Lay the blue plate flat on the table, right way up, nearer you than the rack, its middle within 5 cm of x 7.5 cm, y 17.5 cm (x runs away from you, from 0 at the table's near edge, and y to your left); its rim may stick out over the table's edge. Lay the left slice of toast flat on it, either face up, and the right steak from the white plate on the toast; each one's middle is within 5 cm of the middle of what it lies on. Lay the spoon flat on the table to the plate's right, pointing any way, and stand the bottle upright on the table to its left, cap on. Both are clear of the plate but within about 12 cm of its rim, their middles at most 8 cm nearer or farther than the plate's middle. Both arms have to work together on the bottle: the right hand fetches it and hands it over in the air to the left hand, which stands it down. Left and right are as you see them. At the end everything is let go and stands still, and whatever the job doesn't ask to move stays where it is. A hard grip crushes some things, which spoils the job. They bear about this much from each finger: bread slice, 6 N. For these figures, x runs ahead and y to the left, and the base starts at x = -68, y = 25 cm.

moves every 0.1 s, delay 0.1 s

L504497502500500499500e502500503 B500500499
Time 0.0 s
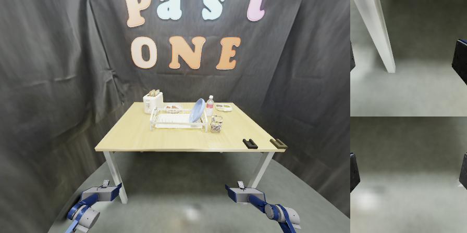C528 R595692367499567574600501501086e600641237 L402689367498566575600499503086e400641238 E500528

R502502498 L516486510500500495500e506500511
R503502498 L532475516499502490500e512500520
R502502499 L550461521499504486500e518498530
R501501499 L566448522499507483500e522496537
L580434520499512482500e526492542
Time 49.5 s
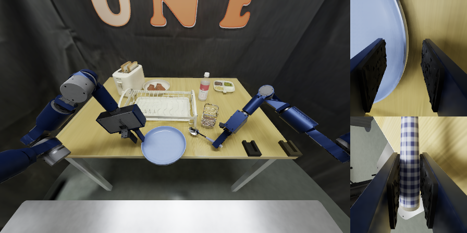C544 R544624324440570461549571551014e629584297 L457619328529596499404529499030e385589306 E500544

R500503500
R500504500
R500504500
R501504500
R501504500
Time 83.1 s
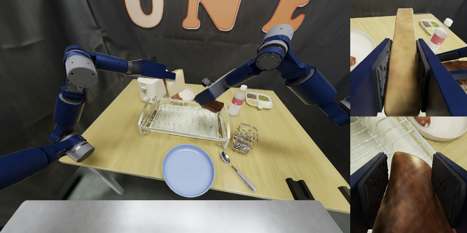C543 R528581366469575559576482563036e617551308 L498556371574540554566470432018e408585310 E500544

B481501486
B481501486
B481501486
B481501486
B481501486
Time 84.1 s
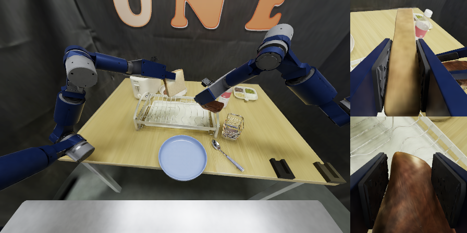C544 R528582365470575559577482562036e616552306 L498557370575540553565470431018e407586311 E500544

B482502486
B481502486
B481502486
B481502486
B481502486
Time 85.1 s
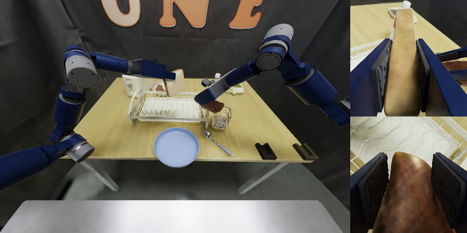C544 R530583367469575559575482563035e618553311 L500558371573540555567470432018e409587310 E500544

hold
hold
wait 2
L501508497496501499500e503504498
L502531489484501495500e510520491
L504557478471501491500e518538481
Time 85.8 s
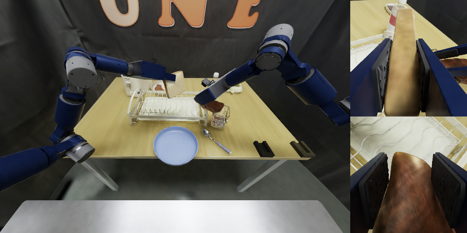C544 R529583368468575559575482564035e618553312 L499562371574542552566464434018e410590308 E500544

L507573463461502488500e525549470
L507578451456502486500e529553460
L506573444455502486500e530550454
L505560443459502487500e528540454
L503543452468502490500e522529461
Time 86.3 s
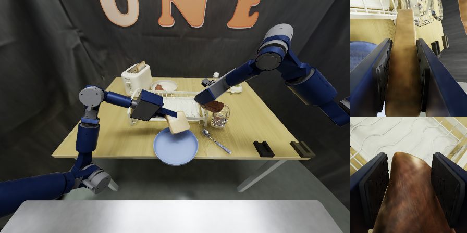C544 R529583368468575559575482564035e618553312 L502602344588547510548413487018e424614290 E500544

L502524470481502494500e513516476
L501508488493501498500e505505491
L500502498
hold
hold
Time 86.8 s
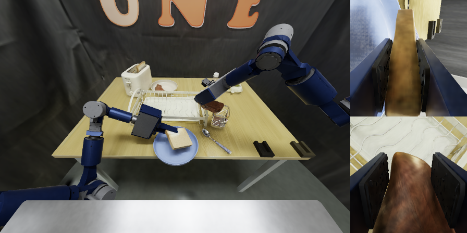C544 R529583368468575559575482564035e618553312 L503608336590543501543410501018e429620281 E500544

hold
L500503500
L500506500
L500505500
L500505500
L500506500
L500506500
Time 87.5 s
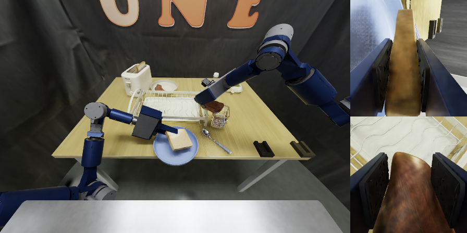C544 R529583368468575559575482564035e618553312 L503610336591542501542409501018e429621280 E500544

L500505500
L500504500
L500504500
L500504500
L500504500
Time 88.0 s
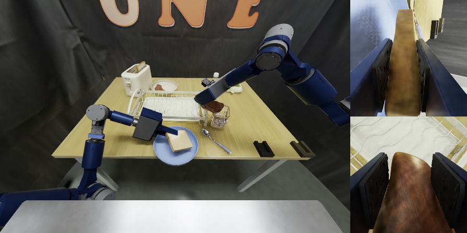C544 R529583368468575559575482564011e618553312 L503613336591542501542409501018e429622279 E500544

R499500500500499500489 L500505500
L500503500
L500503500
L500504500
L500504500
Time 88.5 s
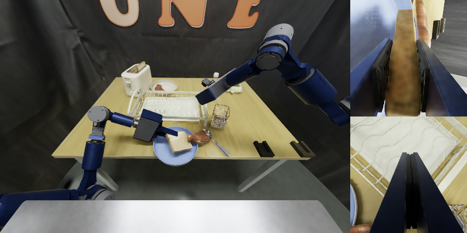C544 R529583368468575559575481564000e618553312 L503615336591542501542409501018e428623278 E500544

L500504500
L500503500
hold
hold
hold
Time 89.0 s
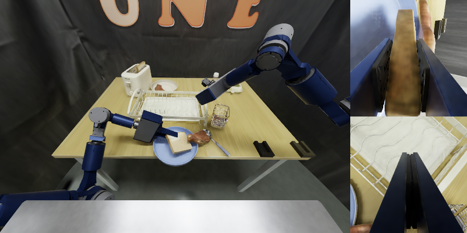C544 R529583368468575559574481564000e618553312 L503616336591542501542409501018e428623277 E500544

hold
L500500500500500499515
L500500500500500500515
hold
L499499500
L494497500
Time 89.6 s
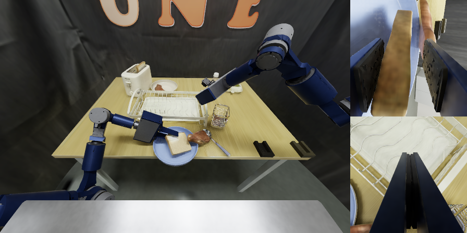C544 R529583368468575559574481564000e618553312 L503616336591542501542409501032e428623277 E500544

L491496500
L491496500
L493497500
L494497500
L494497500
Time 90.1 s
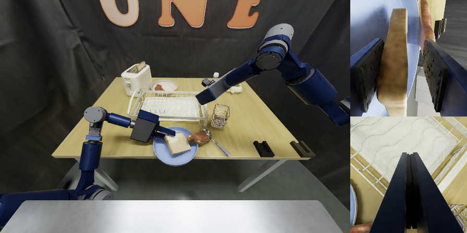C544 R529583368468575559574481564000e618553312 L499615336591542501542409501032e426623278 E500544

L494497500
L494497500
L495498500
L495498500
L495498500
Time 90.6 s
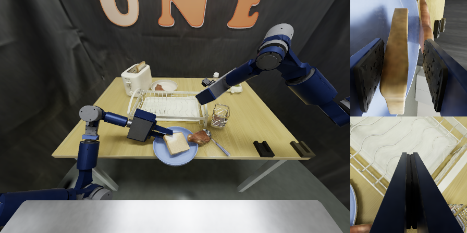C544 R529583368468575559574481564000e618553312 L496614336591542501542409502032e425623279 E500544

L496498500
L496498500
L496498500
L497498500
L497498500
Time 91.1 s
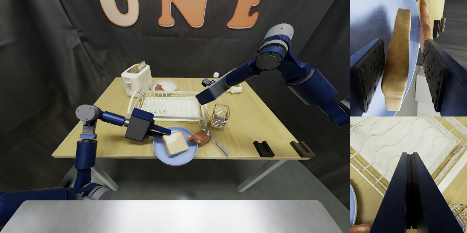C544 R529583368468575559575481564000e618553312 L494613336591542501542409502032e424623279 E500544

L497498500
L496498500
L496498500
L496498500
L497499500
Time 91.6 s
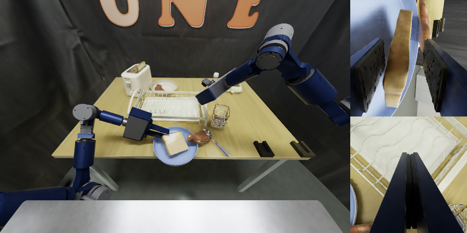C544 R529583368468575559575481564000e618553312 L492612336591542501542409502032e423623280 E500544

hold
hold
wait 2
L499500500501500500500e499501499
L496500500504501499500e496501499
L491499501507503499500e493501500
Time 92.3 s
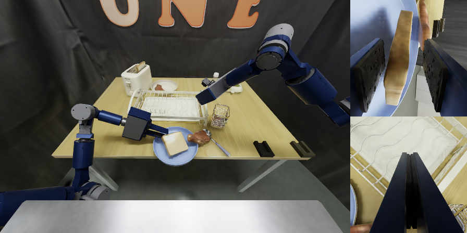C544 R529583368468575559575481564000e618553312 L491612336591542501542409499032e421623280 E500544

L486499502510505500500e489500502
L483498502513506499500e485500502
L480497502516506499500e482501501
L477496502518507499500e480501501
L474495502520508499500e478500501
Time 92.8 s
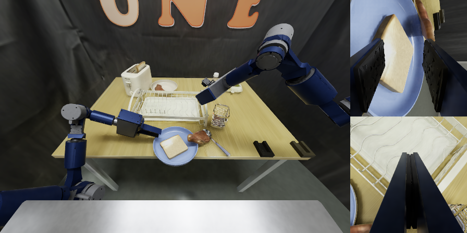C544 R529583368468575559574481564000e618553312 L483611337591540501539412473032e415623280 E500544

L472493502522508499500e477499501
L471492502523508499500e476499500
L471490501524508499500e475498500
L470489500525508500500e474497500
L471488500526508500500e475496500
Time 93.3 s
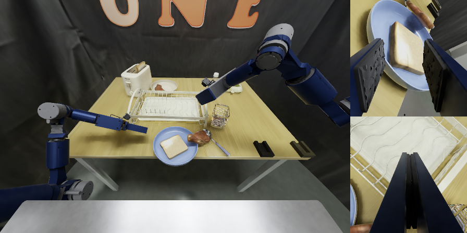C544 R529583368468575559574481564000e618553312 L466606337593537505529437428032e401622280 E500544

L472487499525508500500e476495500
L473486498524508500500e476494500
L475486498523507500500e478494499
L478486497521507500500e480494499
L481487496519506501500e482494499
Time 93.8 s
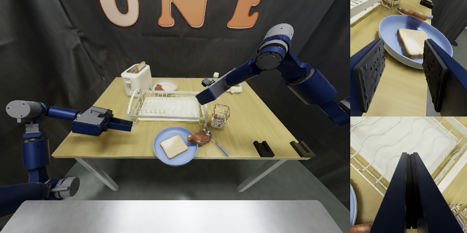C544 R529583368468575559574481564000e618553312 L452598336594534507516476404032e389620280 E500544

L483489497517505501500e485495498
L487491497514504500500e488496498
L491493498510502500500e492497498
L494496499505501501500e495498500
L498499499e498499501
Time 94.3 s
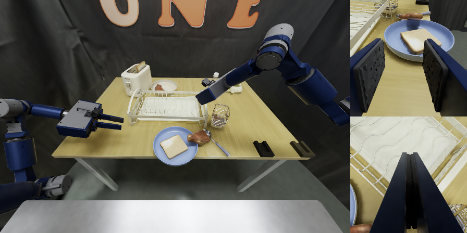C544 R529583368468575559574481564000e618553312 L446594335594534509511498401032e383618279 E500544

hold
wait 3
R501501499500499499515
R501501497500497499515
R502501493499494498521
R503502490499491497515
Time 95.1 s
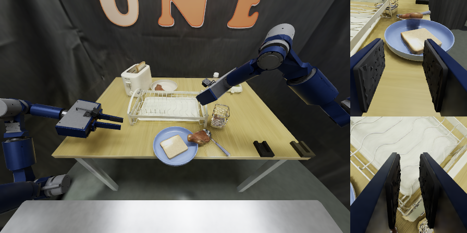C544 R530583367467576556571480568026e620553311 L445594335594534509510498401032e383617279 E500544

R504503489499489496519
R505503488498489495515
R504502491499492497500
R504502491499491497515
R504502488498489496515
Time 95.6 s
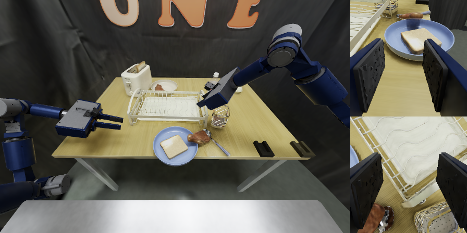C544 R532584361462579548554477581056e624553310 L445594335594534509510498401032e383617279 E500544

R504503488498490497500
R504503489499489496516
R505503488499488495516
R504503489498490496500
R504503489498490497511
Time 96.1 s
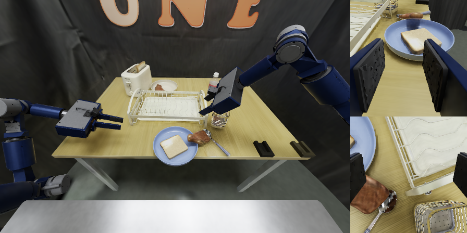C544 R534586355460583538535476590075e626553308 L445594335594534509510498401032e383617279 E500544

R504503487499489496511
R504503489499490496500
R503505490498489496500
R504507489498488495500
R503506492499490497500
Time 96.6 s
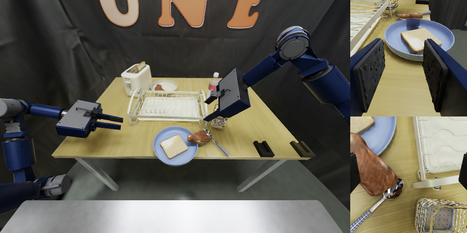C544 R536588349459587527513476596086e627553308 L445594335594534509510498401032e383617279 E500544

R502508493499490497500
R502511493498489495500
R501510494498490496500
R500510495499491497500
R500512496499490496500
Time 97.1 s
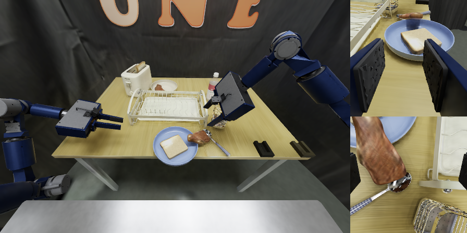C544 R537592345461591518492478597086e626554309 L445594335594534509510498401032e383617279 E500544

R500513496498490496500
R500508497499494498500
R500508497499494498500
R500510497499492497500
R500510497499493497500
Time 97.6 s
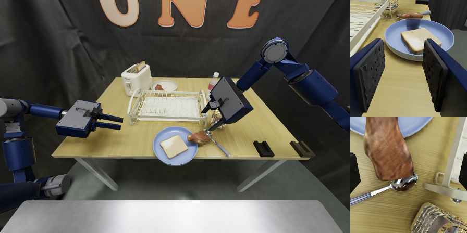C544 R538599343465593509474481595086e623556310 L445594335594534509510498401032e383617279 E500544

R500509498499493498500
R500506498499495498500
R501506498499496498500
R500507498499495498500
R500506498499496498500
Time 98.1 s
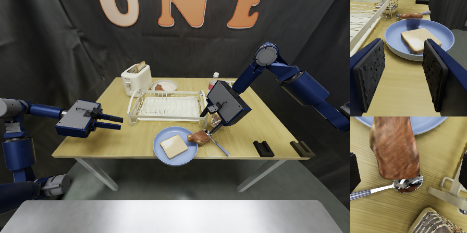C544 R538602342468595504464484592086e621557311 L445594335594534509510498401032e383617279 E500544

R500506499500496499500
R500506499500496499500
R500505498499496498500
R500504499499497498500
R500502500
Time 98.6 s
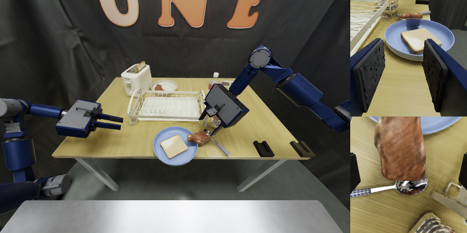C544 R538606341471596500456486589086e619558311 L445594335594534509510498401032e383617279 E500544

R500502499500498500500
R500503499500497499500
R500504499500497499500
R500504499500497499500
R500504499500497499500
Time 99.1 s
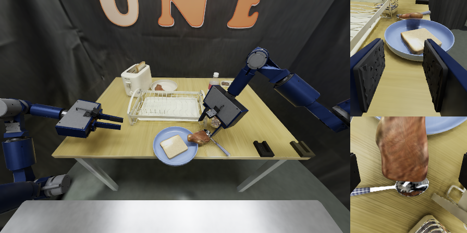C544 R538607341472596499452487587086e618558312 L445594335594534509510498401032e383617279 E500544

R500503499499497499500
R501503499
R500503499500498499500
R500504499500497499500
R500503499500498499500
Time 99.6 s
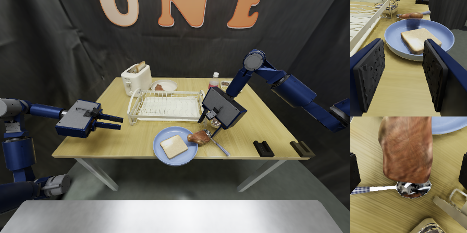C544 R538609341473596497448488585086e617559312 L445594335594534509510498401032e383617279 E500544

hold
hold
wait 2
R499504500
R498508500500499500500
R498510499
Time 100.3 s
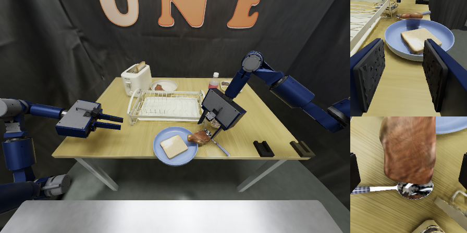C544 R538611340475597497446489584086e617560312 L445594335594534509510498401032e383617279 E500544

R497511499
R497511499500499500500
R497510499
R497509500
R498508500500499499500
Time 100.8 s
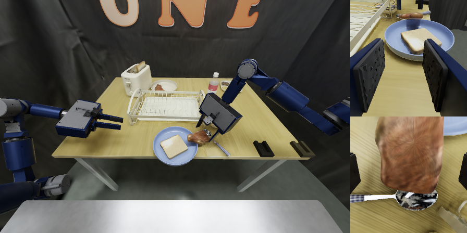C544 R536616340475597496446489583086e616563312 L445594335594534509510498401032e383617279 E500544

R498507499
R498506499
R499506500
R498506500
R498505500
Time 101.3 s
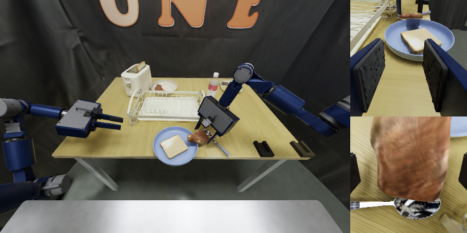C544 R536620340476597496445489583086e616564312 L445594335594534509510498401032e383617279 E500544

R499504500
R499504500
R499504500
R499503500
R499503500
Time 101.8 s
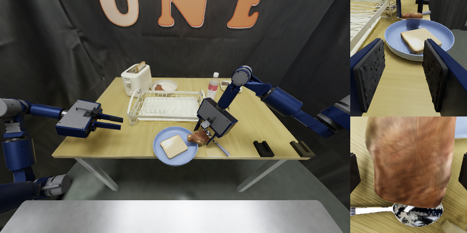C544 R535622340476597496445489583086e615565312 L445594335594534509510498401032e383617279 E500544

R499504499
R499504499
R499504500
R499502500
R499502500
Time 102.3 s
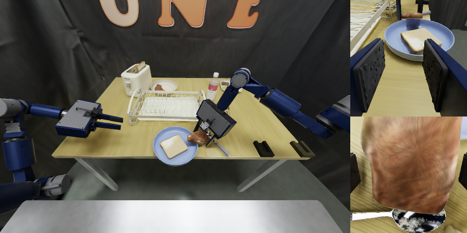C544 R535624340476597496445489583086e615566312 L445594335594534509510498401032e383617279 E500544

R499503500
R499504500
R499502500
hold
hold
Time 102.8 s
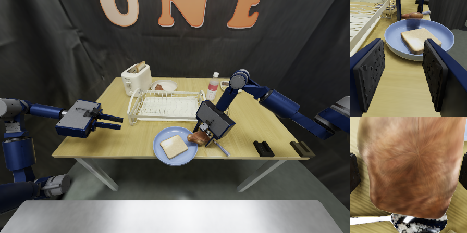C544 R534625340476597496445489583086e615567312 L445594335594534509510498401032e383617279 E500544

R500500500500499500474
R500500500500500500475
R500500500500500500491
hold
hold
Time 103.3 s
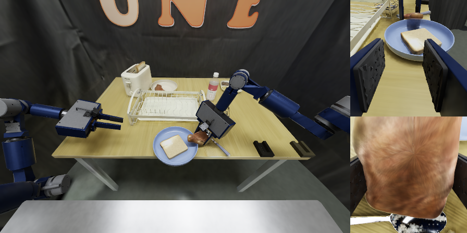C544 R534625340476597496444489582064e615567312 L445594335594534509510498401032e383617279 E500544

hold
R500500500500500500507
hold
R500500500500500500490
hold
R500500500500500500460
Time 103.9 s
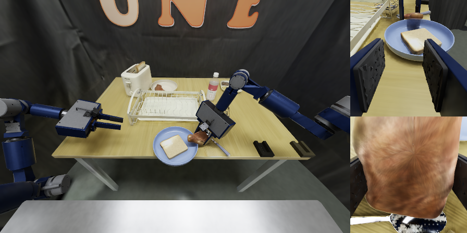C544 R534625340476597496444489582063e615567312 L445594335594534509510498401032e383617279 E500544

R500500500500500500460
R500500500500500500460
hold
hold
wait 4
R499497499
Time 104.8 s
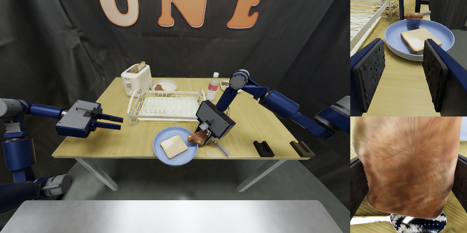C544 R534625340476597496444489582061e615567312 L445594335594534509510498401032e383617279 E500544

R499494499
R498490499
R498487498
R498488499
R498488499
